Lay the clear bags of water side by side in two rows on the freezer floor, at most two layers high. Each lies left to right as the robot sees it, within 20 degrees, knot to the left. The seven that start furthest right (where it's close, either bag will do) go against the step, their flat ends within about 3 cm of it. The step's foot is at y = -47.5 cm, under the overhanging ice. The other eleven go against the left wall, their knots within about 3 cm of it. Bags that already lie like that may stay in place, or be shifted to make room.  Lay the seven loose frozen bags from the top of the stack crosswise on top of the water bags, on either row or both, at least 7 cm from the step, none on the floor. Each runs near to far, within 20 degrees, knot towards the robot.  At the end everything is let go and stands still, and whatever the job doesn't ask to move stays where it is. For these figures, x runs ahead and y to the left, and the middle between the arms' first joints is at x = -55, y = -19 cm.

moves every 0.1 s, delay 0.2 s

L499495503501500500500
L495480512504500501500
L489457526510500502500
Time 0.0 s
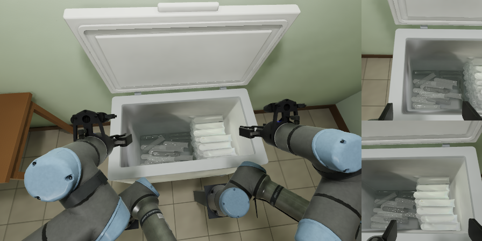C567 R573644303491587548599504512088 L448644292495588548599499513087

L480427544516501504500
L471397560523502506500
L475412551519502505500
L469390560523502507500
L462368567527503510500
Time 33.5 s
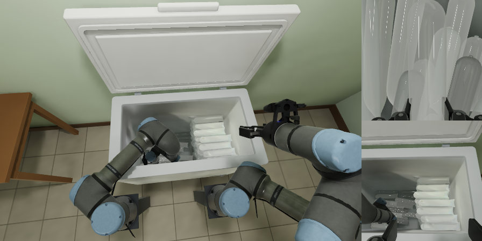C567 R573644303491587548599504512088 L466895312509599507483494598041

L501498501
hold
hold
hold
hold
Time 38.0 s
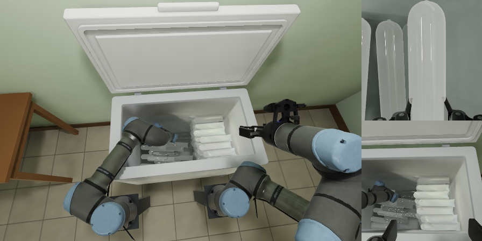C567 R573644303491587548599504512088 L450896371492590544490456589040

L501521501
L501522501
L501523502
L501521502
L500518502
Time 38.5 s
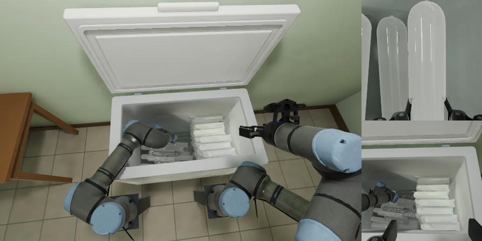C567 R573644303491587548599504512088 L450902371492590544490456589040

L500515501
L500512501
L500511501
L501508501500500500516
L501505501500500500516
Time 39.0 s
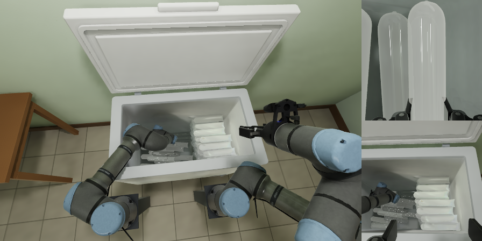C567 R573644303491587548599504512088 L450908371492590544490456589040

L501503501500500500516
L500502500500500500516
L500501500500500500516
L500501498
hold
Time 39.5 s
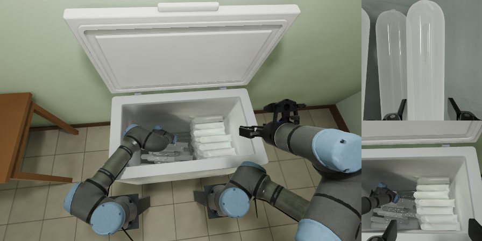C567 R573644303491587548599504512088 L450909372492589544490455589056

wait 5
L501495498
L501489495
L502484493
L503479494
L504480497
L504480497501500500508
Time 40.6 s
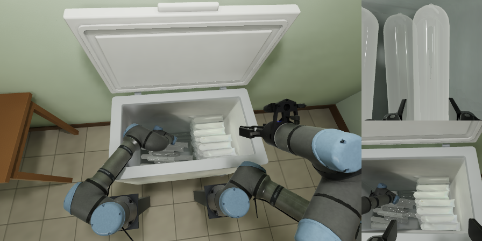C567 R573644303491587548599504512088 L450907369492590543490456589056

L504479496501500500508
L504478495501500500508
L504476495501500500508
L504477495
L504477495
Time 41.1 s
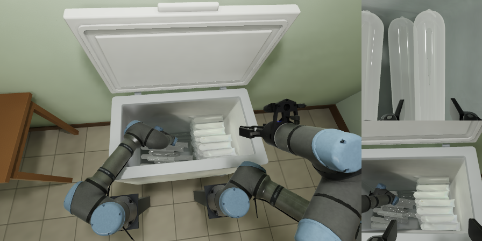C567 R573644303491587548599504512088 L450902366492590543490456589064

L504477495
L504476495
L504475494
L504477495
L503482498
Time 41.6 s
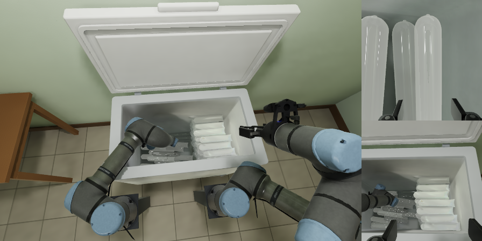C567 R573644303491587548599504512088 L451896363491590543490456589064

L503488500
L502492502
L502495503
L502496504
L502496504
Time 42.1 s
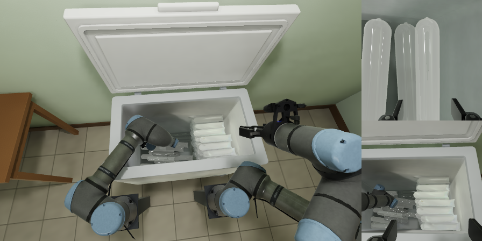C567 R573644303491587548599504512088 L451892362491590543490456589064

L502497504
L502498504
L501499502
hold
hold
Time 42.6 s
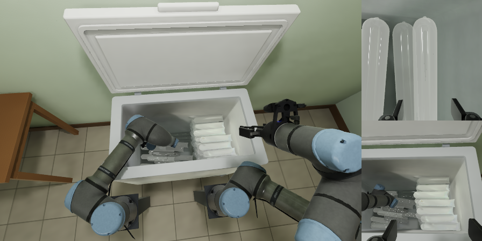C567 R573644303491587548599504512088 L452891363492590544490456589064

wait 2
L502502497499500499500
L509506488495501496500
L520512473490503492500
L533517455484504487500
L545521436477505482500
L555521418471505478500
L563516404466504475500
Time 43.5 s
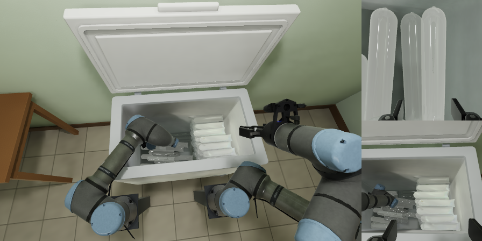C567 R573644303491587548599504512088 L457893358498592538489462592064

L567507393462503473500
L568496387460501472500
L566484386459499472500
L562474391459498473500
L555466400461497476500
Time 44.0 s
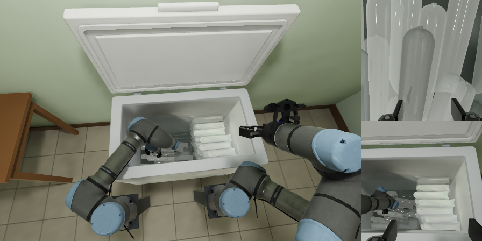C567 R573644303491587548599504512088 L478897327527596500488503599064

L547463414464497479500
L538465431470497483500
L527472449477497488500
L517481467485498492500
L509489480491499496500
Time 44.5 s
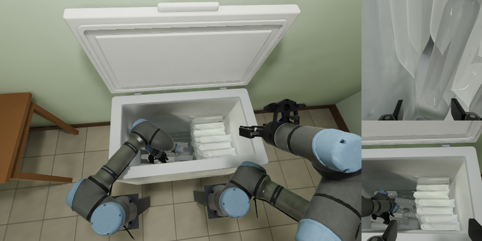C567 R573644303491587548599504512088 L492888303547583470490538592064

L503495488495499498500
L501498493
L499500495
L499500496
L498501496
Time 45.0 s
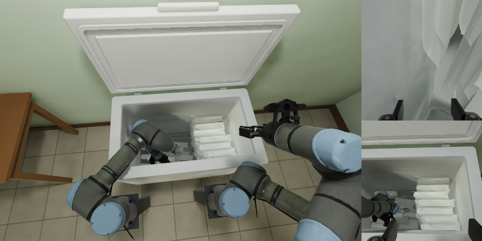C567 R573644303491587548599504512088 L496884297552577463491548588064

L498501497
L499500498
hold
hold
hold
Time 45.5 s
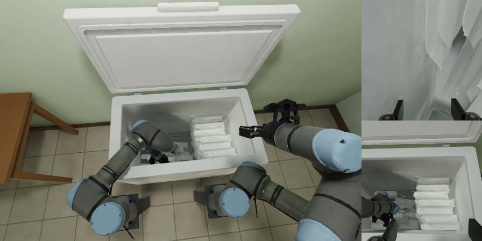C567 R573644303491587548599504512088 L496884296552577463491549587064

L501500502
L501500502
L501500502
L501500502
L501500502
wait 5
L501504499500500500460
L502509499500500500460
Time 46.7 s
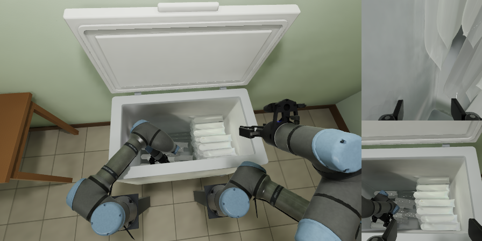C567 R573644303491587548599504512088 L496884297552577463491548587064

L503514498500500500460
L503518496
L503520495500500501462
L504521495500500501478
L504522495500500501491
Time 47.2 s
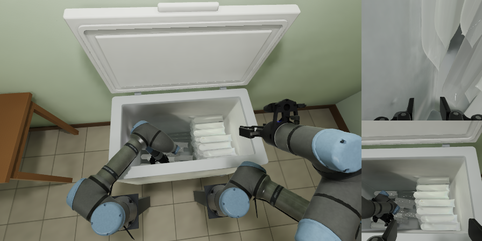C567 R573644303491587548599504512088 L497886297552577463491548587030

L505524494500500500491
L505524494
L505525493
L504521494
L505521493
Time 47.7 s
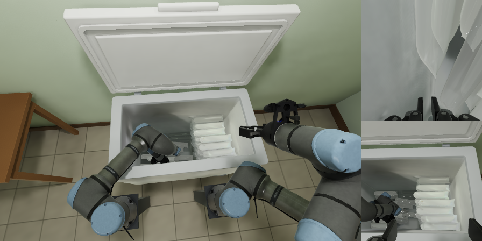C567 R573644303491587548599504512088 L498893296552577463491548587014

L505521493
L505522493
L505524493
L504520494
L502517494
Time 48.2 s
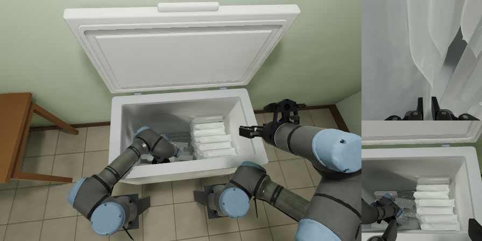C567 R573644303491587548599504512088 L500900295552577463491548588014

L501513494
L499511495
L498510495
L494508495499501503500
L489506495499502505500
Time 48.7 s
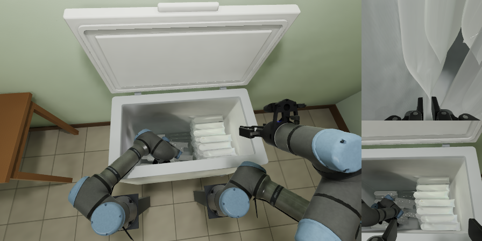C567 R573644303491587548599504512088 L501903294552577463491547588014

L485505495499504507500
L483503495500504508500
L481503495500505508500
L481502495500505509500
L481502496500505509500
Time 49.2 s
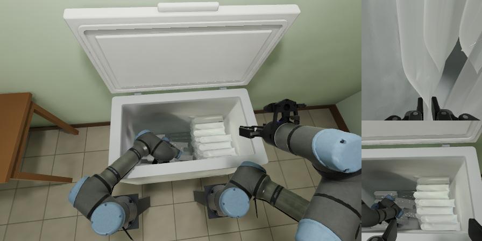C567 R573644303491587548599504512088 L499905293547579462491547588014

L480501497500505509500
L483501498500504507500
L485501498500502505500
L488500499500501503500
L489500499
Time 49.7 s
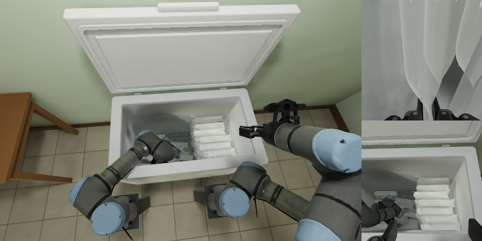C567 R573644303491587548599504512088 L493905292538583460491547588015

L494496500
L499493501
L500487503
L500483504
L499480505
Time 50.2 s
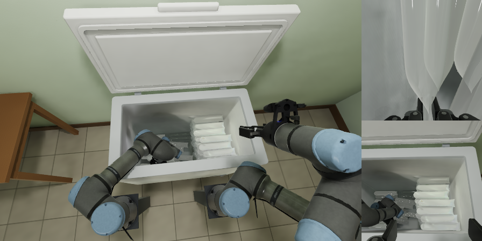C567 R573644303491587548599504512088 L491904292536584459491547588015

L497478505
L496477505
L495477505
L495476505
L495477505
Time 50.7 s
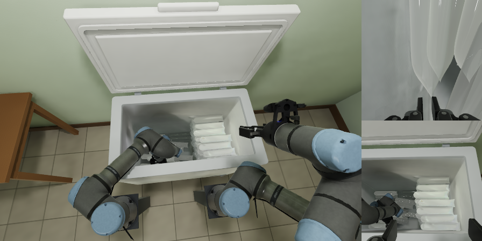C567 R573644303491587548599504512088 L491899293536584459491547588015

L495477505500500500540
L494477505500500500540
L494477505500500500540
L494477505500500500540
L495481504500500500538
